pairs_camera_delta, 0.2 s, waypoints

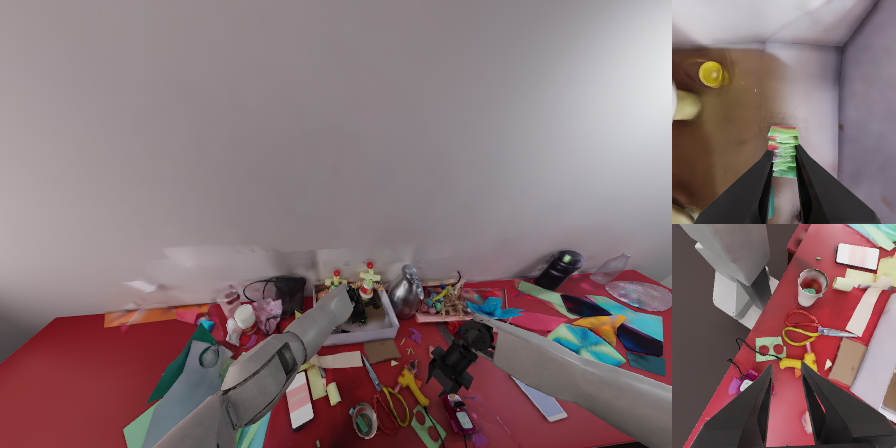R 289 473 547, -41 88 23, -58 -45 68, 34. L 125 447 880, 38 76 53, 12 53 -84, 23. Base. Camera 894, 0 -84 -55

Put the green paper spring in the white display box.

R: rotation rx=+0.1 ry=+0.0 rz=+0.1 grip=-1 | L: position x=-5 y=+4 z=+8 rotation rx=+0.2 ry=-0.4 rz=+0.3 grip=-4 | base forward=+0 left=+0 turn_left=+0.0
